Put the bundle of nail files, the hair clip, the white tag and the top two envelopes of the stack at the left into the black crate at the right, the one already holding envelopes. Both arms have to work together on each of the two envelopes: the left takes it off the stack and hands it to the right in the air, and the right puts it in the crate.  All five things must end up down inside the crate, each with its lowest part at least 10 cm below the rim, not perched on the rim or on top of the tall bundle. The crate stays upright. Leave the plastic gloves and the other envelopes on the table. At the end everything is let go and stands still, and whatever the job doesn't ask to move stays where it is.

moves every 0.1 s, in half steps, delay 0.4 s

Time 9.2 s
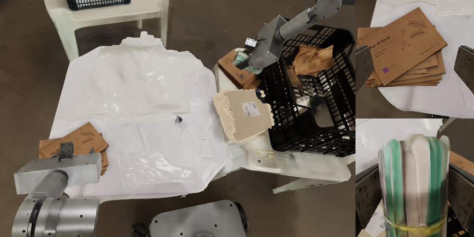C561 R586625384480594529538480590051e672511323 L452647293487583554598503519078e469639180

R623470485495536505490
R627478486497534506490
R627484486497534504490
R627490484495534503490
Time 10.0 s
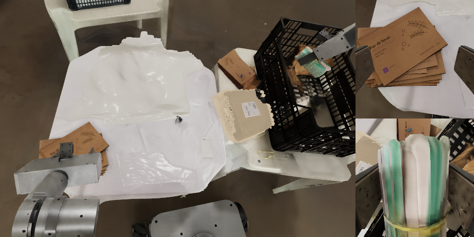C561 R638608377491595531581489557051e709494304 L452647293487583554598503519078e469639180

R623528483497534506490
R615548484495532505490
R607566486495532505490
R580592489495526503490
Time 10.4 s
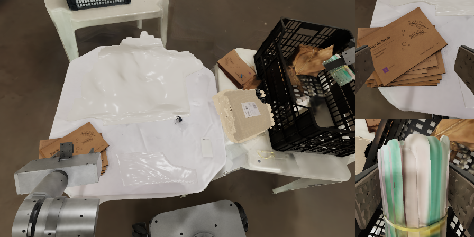C561 R666609373495595530594494535051e726496294 L452647293487583554598503519078e469639180

R553612492498520502490
R528624493498514500490
R509630494498510500490
R505622493496506499490
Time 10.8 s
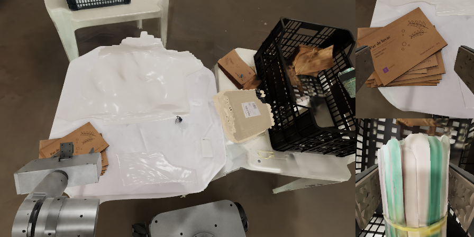C561 R689621370499596527599498511051e735500289 L452647293487583554598503519078e469639180

R503612494496504499490
R503596496
R501582496498502500490
R501566496
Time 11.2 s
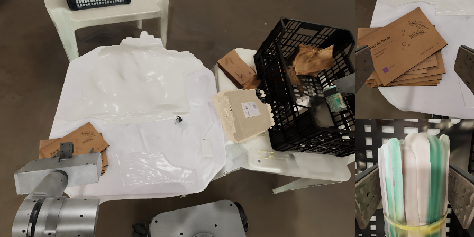C561 R694644370500596527600499500051e727502300 L452647293487583554598503519078e469639180

R501556496
R500540498
R501526496
R500512498500502500520
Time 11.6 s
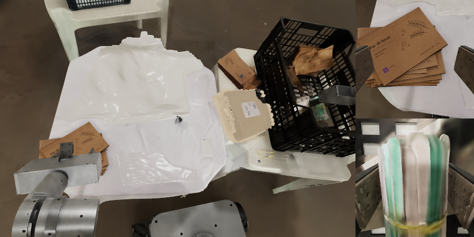C561 R695666369501597525600500497051e716512315 L452647293487583554598503519078e469639180

R500504500500502500520
R500500500500500500507
hold
hold
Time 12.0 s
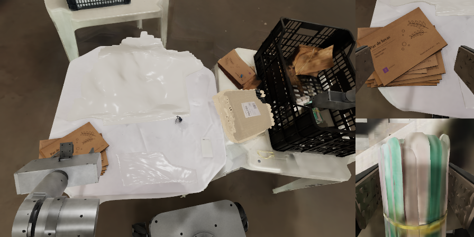C561 R695674369501597525600499497051e713516319 L452647293487583554598503519078e469639180

hold
hold
hold
hold
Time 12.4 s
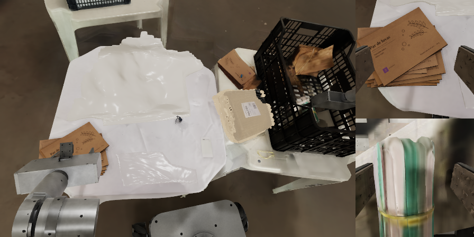C561 R694674369501597525600500497071e712516319 L452647293487583554598503519078e469639180

hold
R500480500
R500462500
R500434502
R500412502
R499388504
R499374504
R493370503
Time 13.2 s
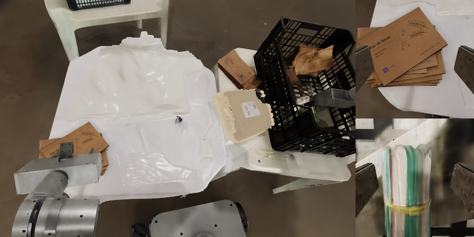C561 R694668369501597525600500497071e715513315 L452647293487583554598503519078e469639180

R488370500
R455382489500498502500
R427398478498498502500
R404424469496498501500
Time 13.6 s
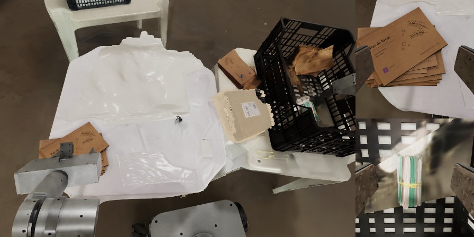C561 R695644369502597525600499497071e726502301 L452647293487583554598503519078e469639180

R389446464496496501500
R384466459496496499500
R382476457494496499500
R381486454494496499500
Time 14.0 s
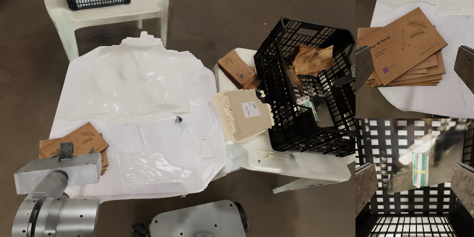C561 R684621365501597523600500497071e731496290 L452647293487583554598503519078e469639180

R381494454494496499500
R379500454494496499500
R379504454494496499500
R381508452494496499500
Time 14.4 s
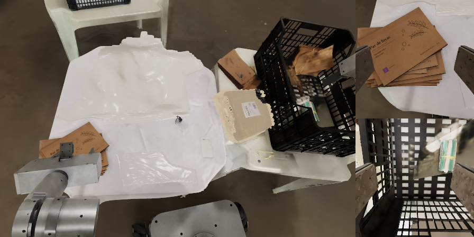C561 R659614356500598519600500499071e718490294 L452647293487583554598503519078e469639180

R381512452494498499500
R381520454494496499500
R383524455494496501500
R387536453494496501500
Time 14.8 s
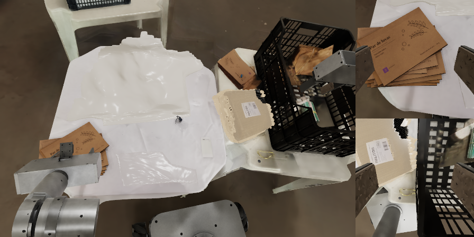C561 R636614348500599516600500501071e700486300 L452647293487583554598503519078e469639180

R389544454492496498500
R392558457492498498500
R398568460494498499500
R412584462494496499500
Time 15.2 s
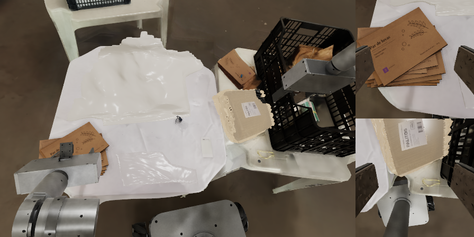C561 R610617338500599511600499503071e678487305 L452647293487583554598503519078e469639180

R419596466494496501500
R429604468494498499500
R436608471494498499500
R450606474
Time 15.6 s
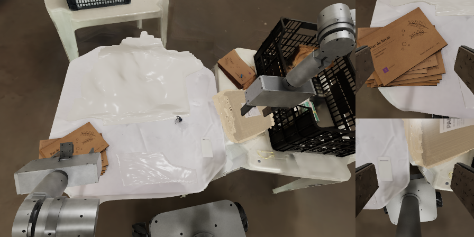C561 R584631328500600506600499505071e653498310 L452647293487583554598503519078e469639180

R461602480496498499500
R472590484
R483580491
R491566492
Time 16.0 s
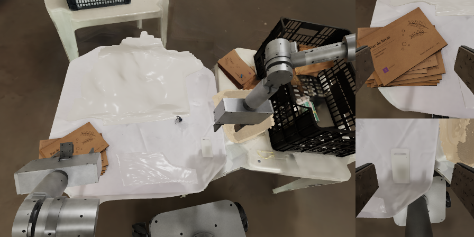C561 R569653322500600502600500506071e635515313 L452647293487583554598503519078e469639180

R497554495
R498538498
R500526498
R500512500
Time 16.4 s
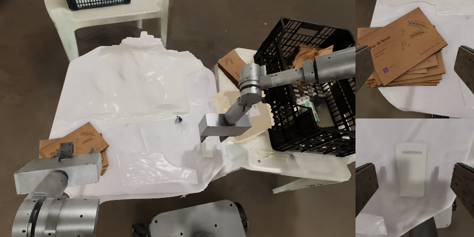C561 R563669320500600501600500507071e626528314 L452647293487583554598503519078e469639180

hold
hold
hold
hold
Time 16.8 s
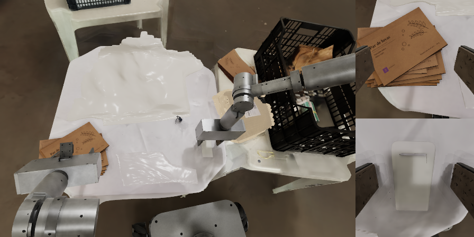C561 R563678319500600500600500508071e624535314 L452647293487583554598503519078e469639180

R498502487498502500500
R499504475498504500500
R499504475
R498504481500502500500
R498502491
hold
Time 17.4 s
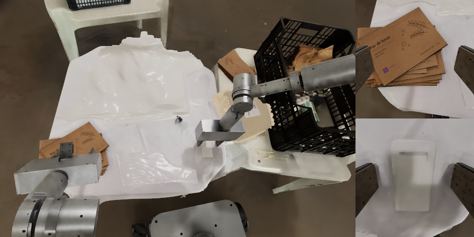C561 R563679318500600500600500506071e623536314 L452647293487583554598503519078e469639180

hold
hold
R502502500
R500504500
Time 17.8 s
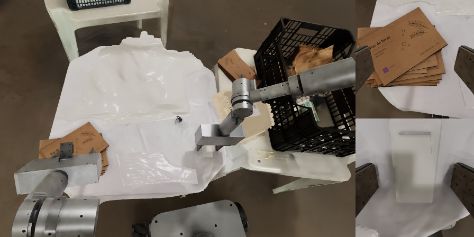C561 R562679314500600500600500505071e622535313 L452647293487583554598503519078e469639180

R500504500
R500504498
R500506500
R500506500
R500504500
R500504500
R502506500
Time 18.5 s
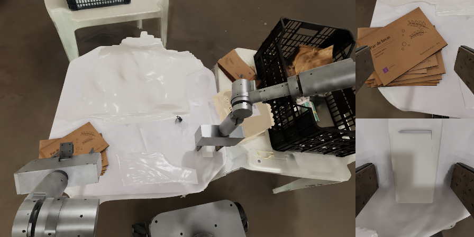C561 R562680314500600500600500505071e622536313 L452647293487583554598503519078e469639180

R502506500
R500500500
hold
hold
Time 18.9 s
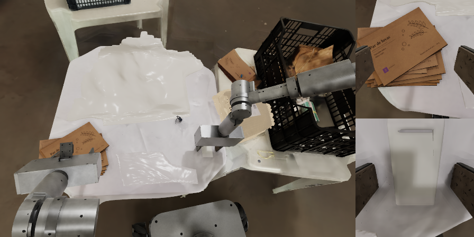C561 R562681314500600500600500505071e622537313 L452647293487583554598503519078e469639180

R502498498
R502496498
hold
R500500500500500500460
R500500500500500500460
R500500500500500500469
R500500500500500500481
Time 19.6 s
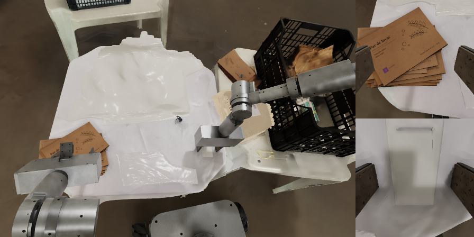C561 R562681314500600500600500505071e622537313 L452647293487583554598503519078e469639180

R500500500500500500481
R500500500500500500481
hold
hold
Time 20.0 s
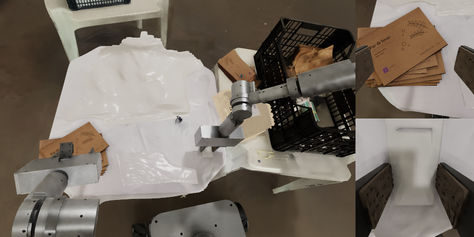C561 R562681314500600500600500505040e622536313 L452647293487583554598503519078e469639180

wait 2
R502482500
R506462501
R523438507
R539420510
R558404515498502500490
R570396516
R578396517
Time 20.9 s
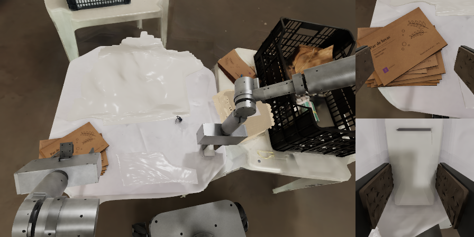C561 R564675314500600500600500505040e624531313 L452647293487583554598503519078e469639180

R582398518500502502490
R584402518498504502490
R586404519
R590406520
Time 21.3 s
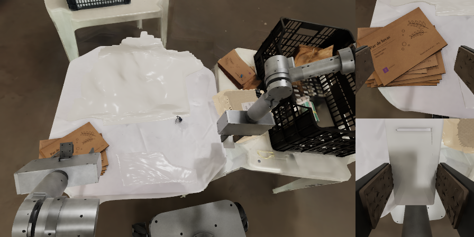C561 R577655316501600499600499504040e639513314 L452647293487583554598503519078e469639180

R592410520498502502490
R596416521
R602422522498504502490
R608432521
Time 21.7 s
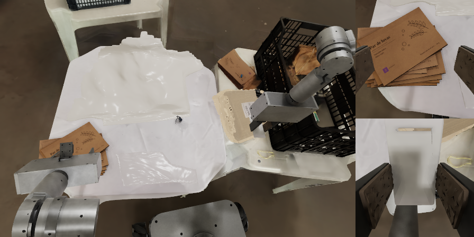C561 R596635320500600497600500503040e662497312 L452647293487583554598503519078e469639180

R612440522500504500490
R616452521498504500490
R622464522
R624480524498504502490
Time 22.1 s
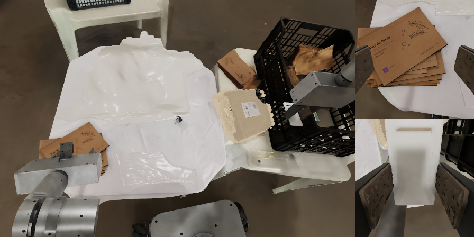C561 R618617324500600495600500502040e688489305 L452647293487583554598503519078e469639180

R624492524
R622516522
R620536521498504502490
R603566516
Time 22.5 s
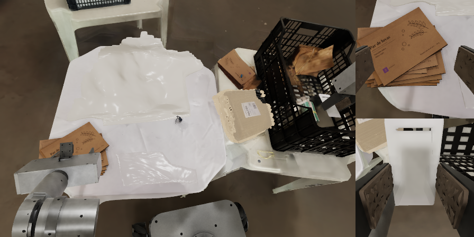C561 R644608329500600494600500500040e713489295 L452647293487583554598503519078e469639180

R583592512
R554612506
R530624502498502500490
R515630497
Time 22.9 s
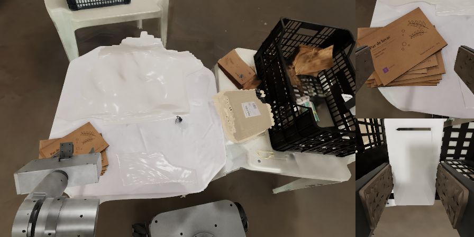C561 R670614333500600493600500499040e731495288 L452647293487583554598503519078e469639180

R507632495
R503622494496500497490
R503612493
R503598494
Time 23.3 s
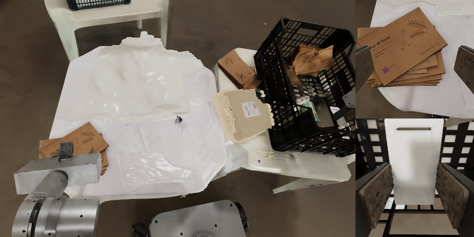C561 R680638335499600492600500498040e728500296 L452647293487583554598503519078e469639180

R503584494
R503568496
R501556496
R500538498
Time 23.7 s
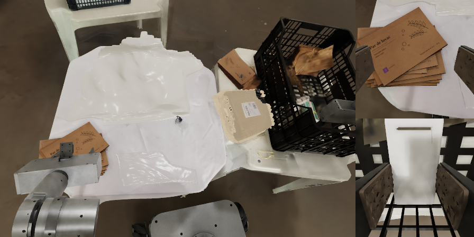C561 R681663335500600491600500498040e716508312 L452647293487583554598503519078e469639180

R500526498
R500514498500502500517
R500504498500502500517
R500500500500500500506
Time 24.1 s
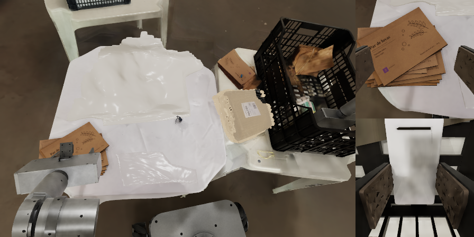C561 R681676335500600491600499498040e711517320 L452647293487583554598503519078e469639180

hold
hold
hold
hold
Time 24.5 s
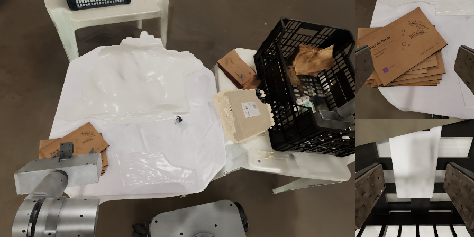C561 R681679334500600491600499497057e710519321 L452647293487583554598503519078e469639180

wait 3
R500480500
R500460500
R497430504
R498406502
R497384504502498502500
R499370506
R495366505504496501500
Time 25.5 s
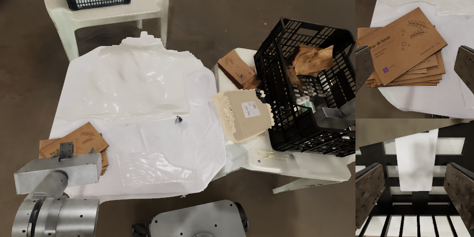C561 R681673335500600491600500497057e713515318 L452647293487583554598503519078e469639180

R491366504504496501500
R466374506504494503500
R442380507506490503500
R411406505507484503500
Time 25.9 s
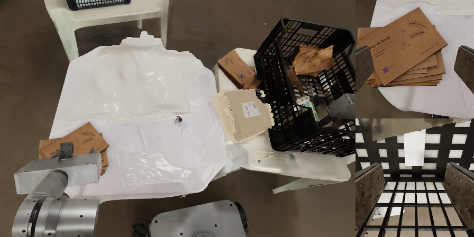C561 R681648334500600491600500499057e723502303 L452647293487583554598503519078e469639180

R387430504507482503500
R375460502507480503500
R371480503507480503500
R369494501507480503500
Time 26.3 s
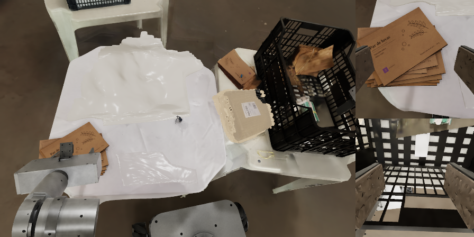C561 R675624335500600493600500503057e730496290 L452647293487583554598503519078e469639180

R367504501508480502500
R369514501508480502500
R369520501507480503500
R372530499507480503500
